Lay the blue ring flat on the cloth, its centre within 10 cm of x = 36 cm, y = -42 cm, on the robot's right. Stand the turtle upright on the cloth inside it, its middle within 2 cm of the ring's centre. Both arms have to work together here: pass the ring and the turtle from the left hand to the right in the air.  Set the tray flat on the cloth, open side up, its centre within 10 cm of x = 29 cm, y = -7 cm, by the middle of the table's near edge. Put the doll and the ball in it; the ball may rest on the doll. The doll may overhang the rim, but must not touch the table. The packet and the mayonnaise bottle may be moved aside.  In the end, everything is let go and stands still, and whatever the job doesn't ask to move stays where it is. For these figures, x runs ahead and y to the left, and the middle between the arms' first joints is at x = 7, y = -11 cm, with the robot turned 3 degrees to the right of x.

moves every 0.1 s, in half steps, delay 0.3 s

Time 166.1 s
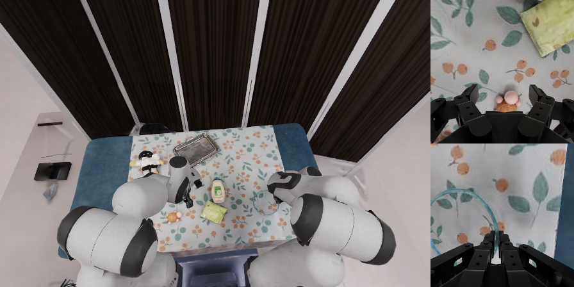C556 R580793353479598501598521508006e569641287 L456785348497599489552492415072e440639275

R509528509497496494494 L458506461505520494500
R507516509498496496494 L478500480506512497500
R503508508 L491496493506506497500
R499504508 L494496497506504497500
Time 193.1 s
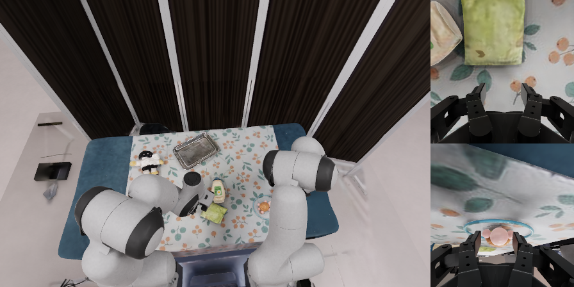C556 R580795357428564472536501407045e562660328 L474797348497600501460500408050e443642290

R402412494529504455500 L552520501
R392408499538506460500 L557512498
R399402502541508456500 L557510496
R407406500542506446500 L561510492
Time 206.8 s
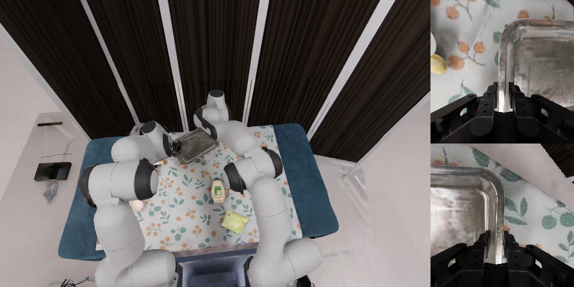C556 R494783452493600497584508553019e533685344 L443782419522596516583473549016e431654316

R528502272496544496490 L482500361492540499490
R532506266496544496490 L490502360492542499490
R530500272498544498490 L496498367494540499490
R525490281500544498490 L495490377496540500490
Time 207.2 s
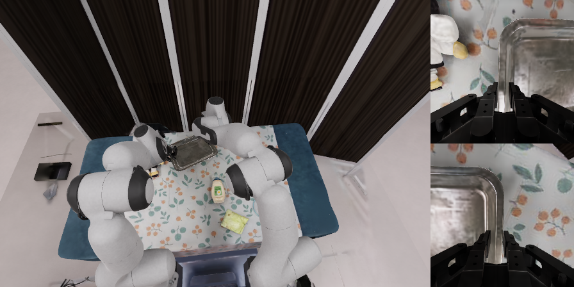C556 R493780430493600498592507539019e535666330 L438780405523596513590474536016e431648306

R520484291502544498490 L494482385498538500490
R515480294502542498490 L494480389500538500490
R511480298502542498490 L495480391500536500490
R507482300502540498490 L497480391500536500490
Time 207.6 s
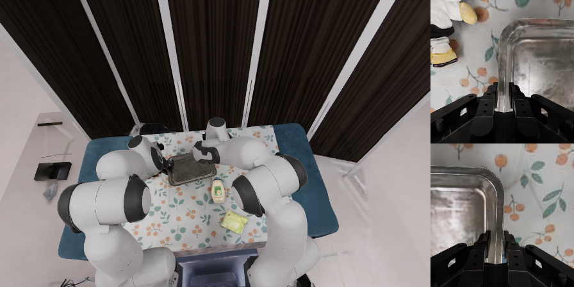C556 R495782400494600497598507520019e539652314 L436782387525597505595475517016e431644297

R502482303502540498490 L499480393500536500490
R500482305504540498490 L499480395502536500490
R496482307504540498490 L501480396502536500490
R492482308504538500490 L501480396502534500490
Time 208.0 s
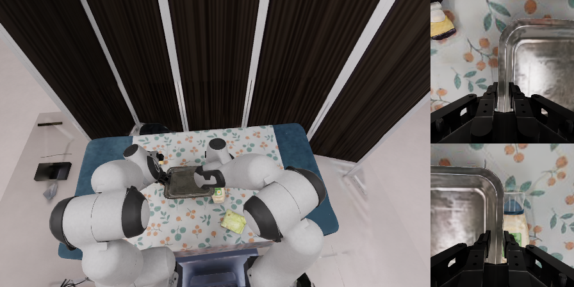C556 R495782371494600498600506500019e545643297 L435782371526597499597474498016e433641287

R491492316504536500490 L502488400502532500490
R488500326504536500490 L504496406502532500490
R491526370504526500490 L505520432502524502490
R493548413502518500490 L504542458502516502490
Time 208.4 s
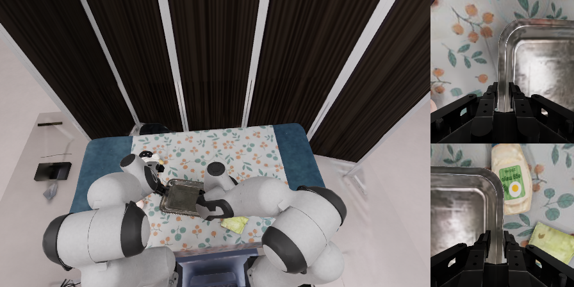C556 R494781344494600500598505481019e552639282 L434782355526596494594474480016e435639277

R496566457502510502490 L503558486502508502490
R496576483498508500490 L500570502
R494576495 L497572510
R492574497496504498490 L495570512
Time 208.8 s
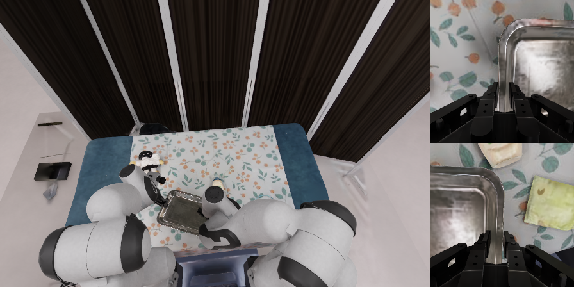C556 R493786328494600503596507471018e553639276 L435786345525597492592474470016e436639274

R490562499496504498490 L493560513
R490554501496504500490 L492552517
R489538505496504500490 L494536519
R489526505 L494524519
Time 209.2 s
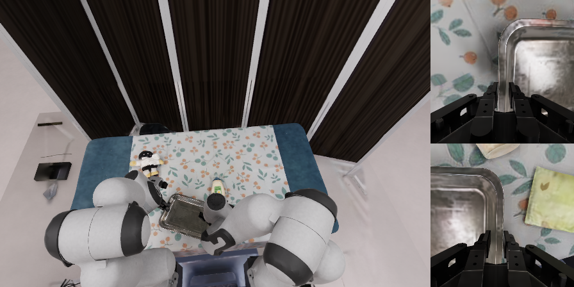C556 R494794326493600503595507471018e546640283 L436794344525597493592474470016e434640282

R491516507 L494514519
R491512507 L494510519
R491510507 L494508519
R491510507 L494506519
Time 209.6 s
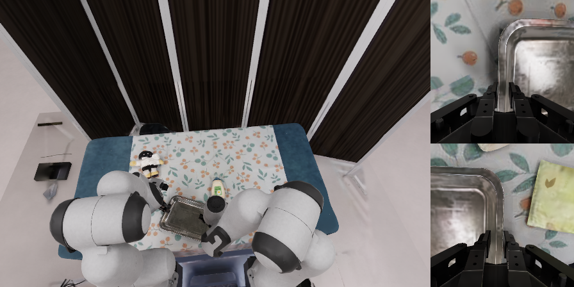C556 R494798326493600503595507470018e542641287 L436798343525597492592474470016e434641288

R493508507 L496506518
R496508504 L496506516
R496506502 L499504510
L499500508
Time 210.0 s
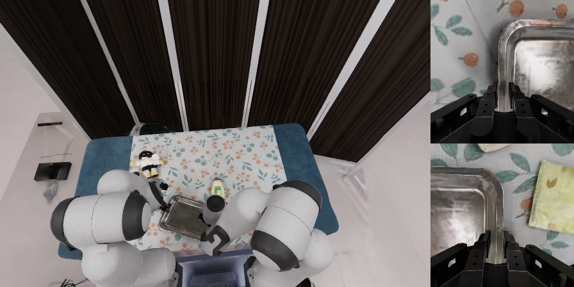C556 R493798327493600503595507469018e541642288 L435798345525597492592474469016e433641290

L502498504
L502496504
R500498496 L502494502
R500498496 L502494502
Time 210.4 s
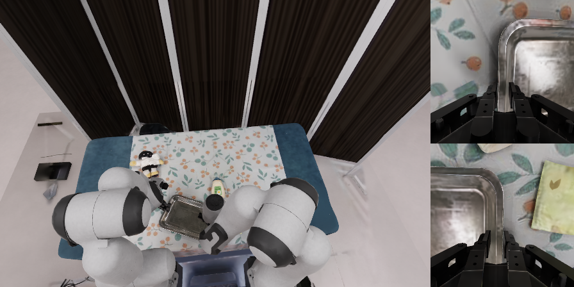C556 R493799327494600502595507468018e540642290 L435800346524597492592474469016e433642292

R500498496 L502494502
R500498496 L502494502
R500498496 L502494502
R500498496 L502494502
R500498496 L502494502
R500498496 L502494502
R500498496 L502496502
R500498496
R500498496
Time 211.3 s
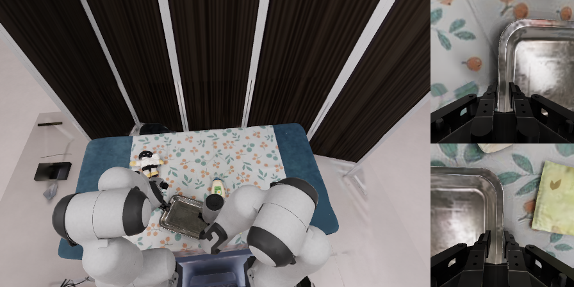C556 R493799327494600502595507468018e540642290 L435799346524597492592475469016e433642292

R500498496
R500498496
R500498498500500500520 L500500498500500500540
R500500500500500500520 L500502496500500500540
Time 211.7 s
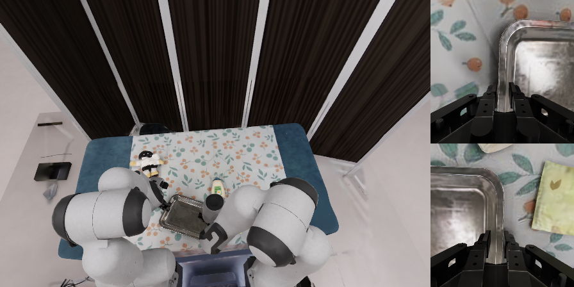C556 R493799327494600502595507468018e540642290 L435799346524597492592475470016e433642291

R502474498500500500520 L496486498500502500540
R506448505500502500512 L493474489498504498540
R523410533 L481450492496502500540
R540380560504506502500 L473432493494500499540
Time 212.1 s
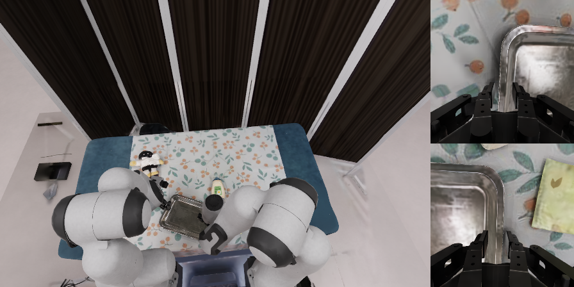C556 R492800326494600501595506470035e542642288 L435798348524597494593476472036e433641289

R572382600506506503500 L457434524492486503531
R601394629506506501500 L444446551489472509522
R631416632506506499500 L436470576487460513513
R650432626504506498500 L435494588487454513500
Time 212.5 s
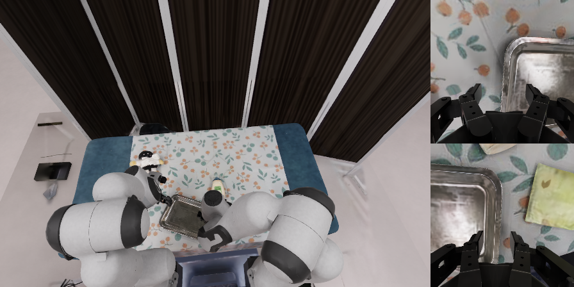C556 R495788329496600499596504471038e550640279 L432789353521598497594479475072e434640283

R662442605502506496500 L434514596485452512500
R670444588502504496500 L435528600485452512500
R676442571502504496500 L435538604485450512500
R679438559502504496500 L432542608485450510500
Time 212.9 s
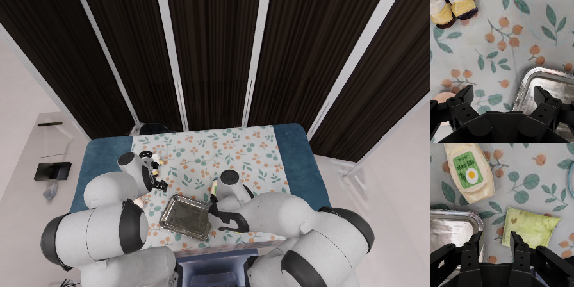C556 R514778345496600499595503470038e561639270 L422779368513599502599487500085e433640282

R675438556504504496500 L433542602487452511500
R671436558505504494500 L434544594489456509500
R645446553505504494500 L446544571487466507500
R622454549503504494500 L458544554487474505500
